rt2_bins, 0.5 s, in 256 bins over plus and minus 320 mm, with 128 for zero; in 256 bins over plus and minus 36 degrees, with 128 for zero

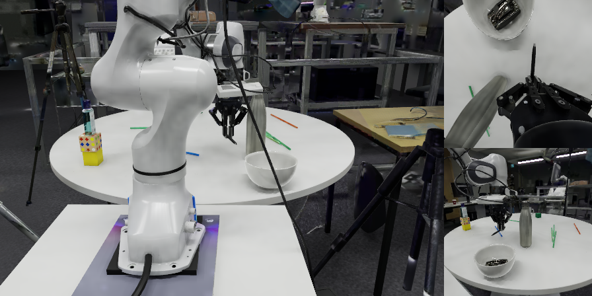R 423 -153 113, -2 -1 -100, -26 96 0, 11. Camera -728 -139 478, 94 1 -34, 1 -100 0

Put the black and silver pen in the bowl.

0 97 94 127 128 129 129 254
